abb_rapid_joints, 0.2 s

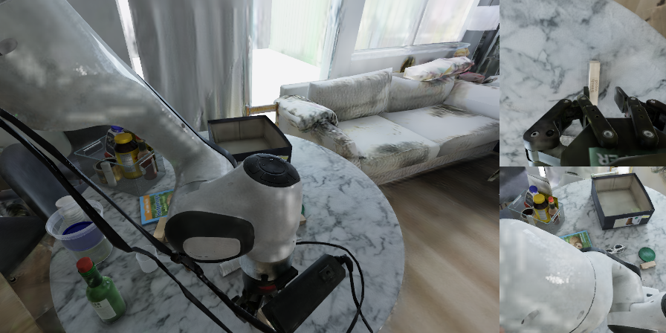R joints -33 26 -10 -121 11 147 -126, 417 -396 55, -1 0 -100, -96 27 1, 42. Camera 200 -513 570, 68 46 -57, 56 -83 1
MoveAbsJ [-32.6,26.5,-10.3,-121.1,10.8,147.4,-126.0], vmax, fine, tool0;
g_MoveTo 42.1;

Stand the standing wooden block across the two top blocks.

MoveAbsJ [-33.4,28.7,-9.6,-119.3,11.7,148.1,-126.7], vmax, fine, tool0;
g_MoveTo 42.4;
